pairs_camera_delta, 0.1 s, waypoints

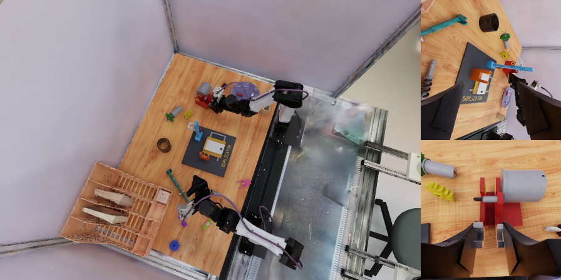R 4 -208 1402, -82 -33 47, 48 -84 25, 40. L -66 204 1119, -66 -43 62, -8 -78 -62, 84. Camera 1349, 0 -30 -95

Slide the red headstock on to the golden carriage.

R: position x=+0 y=+0 z=+0 rotation rx=-0.1 ry=+0.1 rz=-0.1 grip=-40 | L: position x=+0 y=+0 z=+0 rotation rx=-0.2 ry=+0.1 rz=-0.2 grip=+1
